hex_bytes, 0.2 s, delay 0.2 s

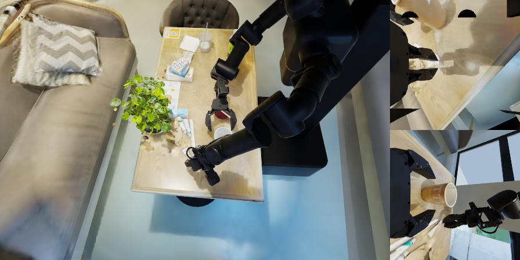R 129 1039 521, 7 38 -92, -100 0 -7, 101. L -23 1072 390, -22 90 37, -86 -1 -51, 26. Camera 1114, -1 89 46, 100 1 0

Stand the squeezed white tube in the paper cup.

800800800800800800113811803844800800800C5C
